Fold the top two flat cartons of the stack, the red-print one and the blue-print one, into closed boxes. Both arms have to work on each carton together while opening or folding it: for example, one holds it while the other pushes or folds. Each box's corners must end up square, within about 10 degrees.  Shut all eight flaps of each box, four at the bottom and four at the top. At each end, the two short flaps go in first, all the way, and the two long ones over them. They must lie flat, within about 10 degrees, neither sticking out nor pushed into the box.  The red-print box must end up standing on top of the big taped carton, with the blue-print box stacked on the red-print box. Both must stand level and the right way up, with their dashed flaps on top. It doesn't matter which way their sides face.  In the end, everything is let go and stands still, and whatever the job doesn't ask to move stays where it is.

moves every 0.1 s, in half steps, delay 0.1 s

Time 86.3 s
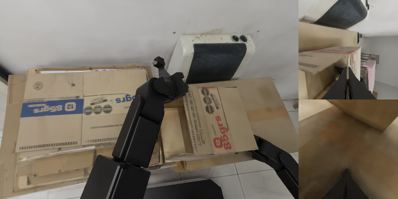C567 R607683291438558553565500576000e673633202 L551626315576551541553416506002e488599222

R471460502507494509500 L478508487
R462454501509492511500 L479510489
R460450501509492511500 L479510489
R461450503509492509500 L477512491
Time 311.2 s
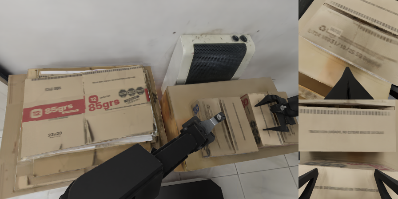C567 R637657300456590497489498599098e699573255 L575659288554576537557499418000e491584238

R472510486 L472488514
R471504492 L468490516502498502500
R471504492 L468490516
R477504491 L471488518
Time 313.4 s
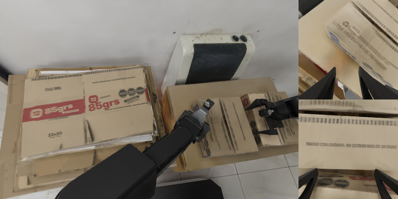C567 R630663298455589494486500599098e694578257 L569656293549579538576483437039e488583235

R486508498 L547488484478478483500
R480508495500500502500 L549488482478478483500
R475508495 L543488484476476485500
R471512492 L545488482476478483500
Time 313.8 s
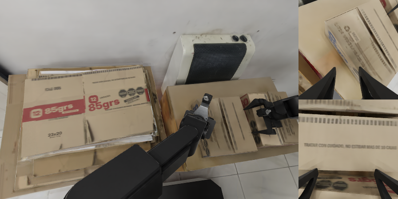C567 R629663298456590495487499599098e693579257 L572653293548580535585468458039e491586235

R473512490497498504500 L558494486480480483500
R475512489497498508500 L570502487480480485500
R485514490497498508500 L582506487480480485500
R497516492497500506500 L580508493480480485500
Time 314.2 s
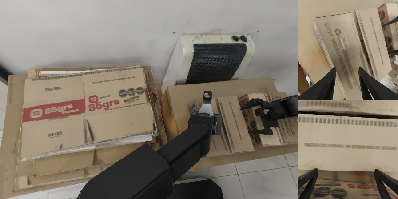C567 R625663298452588494487499599098e692580257 L580652293549581533587455479039e495591236

R504516497497500504500 L565510495482480485500
R505516495497500504500 L549514497483482490500
R505516495 L539516493485486492500
R505516493 L529512494491492495500
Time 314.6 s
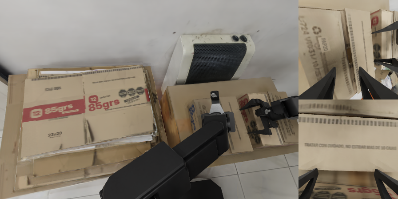C567 R624663298448585494487499599098e692580257 L590652294551580531585447496039e504597238

R505516493498500500500 L527512492493494495500
R505516495 L523514491491492495500
R505514495 L528514490491492495500
R505514495498500500500 L530512490491492495500
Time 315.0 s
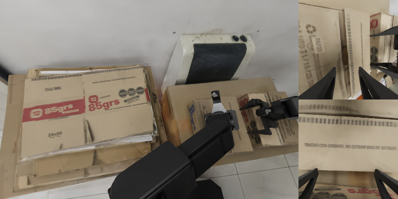C567 R624663298447584494487499599098e692580257 L593652294552580530584445503039e507599239

R503514494 L530510490491494495500
R505514495 L527512492491494495500
R503514494498500500500 L524512489493494495500
R503514494 L516512488494496497500
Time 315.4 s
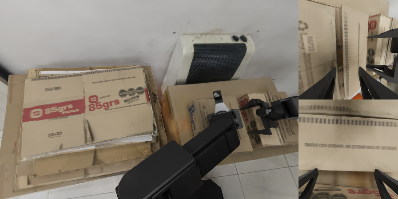C567 R624663298445583493487499599098e692581257 L596652295552580530582443509039e510600239

R503514494 L512512485
R503514494 L512510487
R503514494 L512510487
R503514494 L512510487
R503514492 L510508489
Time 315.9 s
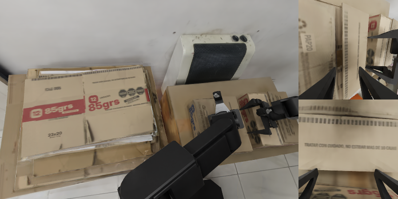C567 R624663298445583493487499599098e692581257 L597653294552580529582443510039e511601239

R503514492 L505504495
R503514492
R503514494
R503514492
R505514493
R503514492
R505514493
R505514493 L504506501502500486500
R503514492 L508510501503500474500
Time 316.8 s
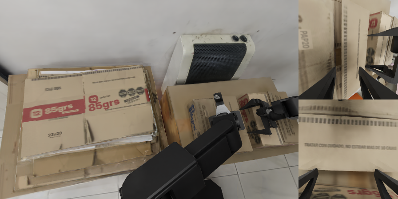C567 R624663298445583493487499599098e692581257 L599653294555579529580441510039e512603238

R505514493 L494522499501498478500
R505514493 L486526502501498478500
R505514493 L481520509503496474500
R505514493 L479522509501494480500
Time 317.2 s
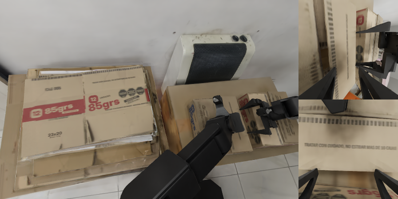C567 R624663298445583493487499599098e692581257 L604653293570565529566425506039e511608233

R505514493 L479524503499496492500
R505514493 L483512504
R505514493 L485502506
R505514493 L487500504
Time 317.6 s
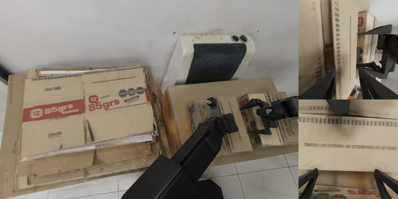C567 R624663298445583493487499599098e692581257 L603656293574559530560421507039e510611229

R505514493 L485500504
R505514493 L487500504
R505514493 L494498503
R505514493 L500496502
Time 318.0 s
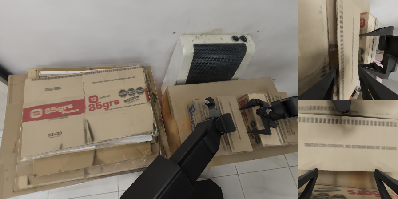C567 R624663298445583493487499599098e692581257 L601657294574560531561421508039e510610229

R505514493 L502496502
R505514493 L502496502
R505514493
R505514493
R505514493
R505514493 L508504499
R505514493 L514510502
R505514493 L516516502
R505514493 L518520502
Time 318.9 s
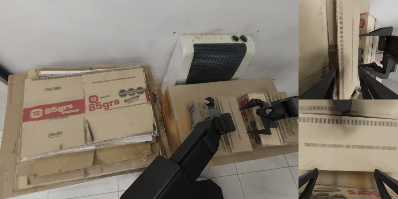C567 R624663298445583493487499599098e692581257 L601657294574560531561421508039e510610229

R505514493 L524516501
R505514493 L524518499
R505514493 L519514496
R505514493 L513506496
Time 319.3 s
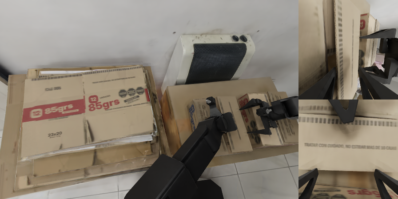C567 R624663298445583493487499599098e692581257 L604659296574559532560421507039e513611230

R505514493 L509500495
R505514493 L511496495
R505514493 L513488496
R505514493 L515484496
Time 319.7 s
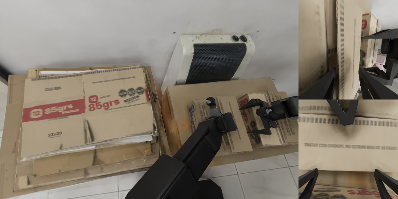C567 R624663298445583493487499599098e692581257 L603660295573560532561421509039e513611230

R505514493 L519478496
R505514493 L518476498
R505514493 L520468501
R505514493 L524458501
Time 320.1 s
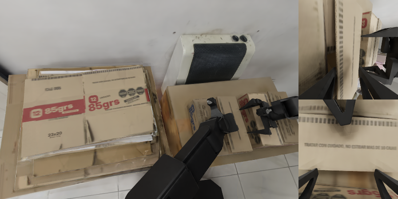C567 R624663298445583493487499599098e692581257 L604659294572562531562422510039e513611230

R505514493 L522460505
R505514493 L522468505
R505514493 L518478502
R505514493 L516482502
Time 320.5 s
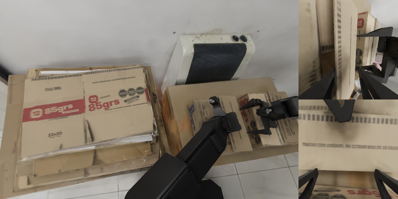C567 R624663298445583494487499599098e692581257 L605656295572562531562422509039e513610231

R505514493 L516482502
R505512493 L516482502
R505512493 L514484502
R505512493 L510488501
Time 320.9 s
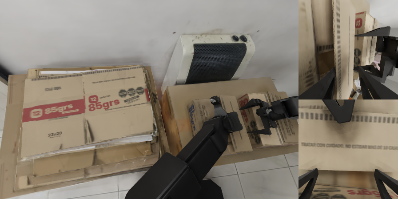C567 R624663298445583494487499599098e692581257 L606655295573561531562422508039e513610231

R503512492 L504496501
R505512493
R503512492
R503512492
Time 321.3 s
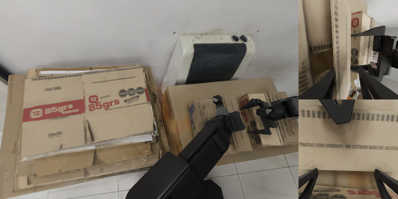C567 R624663298445583494487499599098e692581257 L607654295574560531561421508039e514610232

R505512493
R505510493
R505506493
R507504493
R507500493
R507498495
R509496495
R520482499
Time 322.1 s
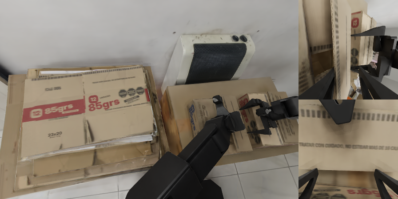C567 R624664298446584494487499599098e692581257 L607654295574560531561421508039e514610232

R534470501
R554452503 L504492501
R574440518 L510482501
R585430530506504501500 L516472502
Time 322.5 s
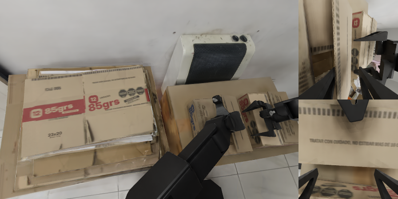C567 R628661295446584490485503599099e695579256 L607654295573561531562422509039e514610232

R556440534508504501500 L516474500
R551440529515504494500 L518472500
R554434521521506491500 L520472499
R567418523528508490500 L526464501
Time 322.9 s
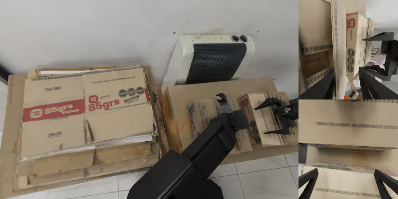C567 R638655297449586493486500599099e701573253 L609650295573561531562422509039e515609234

R571420526530508488500 L534462503
R554426521532506488500 L534468503
R544430516532504488500 L534474501
R551430513532506488500 L532474500
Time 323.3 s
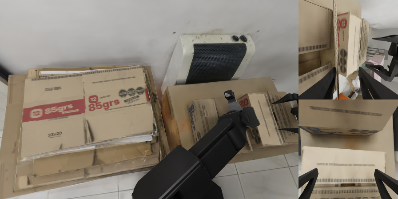C567 R648646300458590511490484598099e711567245 L614645296573561531562422508039e519608236

R550422515532508486500 L548474502
R543416510532506484500 L564474507
R522436505521502491500e529480466 L562484506
R510456503510500499500e515490480 L543500508
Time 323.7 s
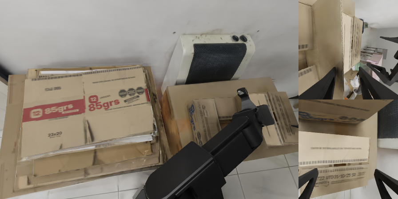C567 R656636301469590529492467594099e718562238 L625639297575559531560420507039e526607239

R507476507 L523518509
R512490500 L519522511497496506500
R512488500 L479512503497498506500
R512488502 L448496493
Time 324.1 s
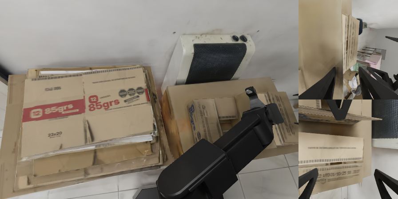C567 R655633303469589532492464593099e719562237 L631639298574559531560420509039e531607241

R512488502 L422492494
R499486504506502497500 L406498495
R481480508511502493500 L413494490501498504500
R467482504511500495500 L431492485499500504500
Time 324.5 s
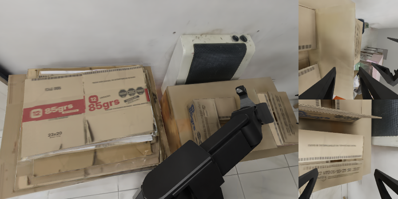C567 R657632302472590534493462592099e720561236 L618638297573561531562422508039e522606239

R457482504510500497500 L434494483499500504500
R455482506510500497500 L431496485499500504500
R447482505510496499500 L429496486499500504500
R453486504508494501500 L451502491
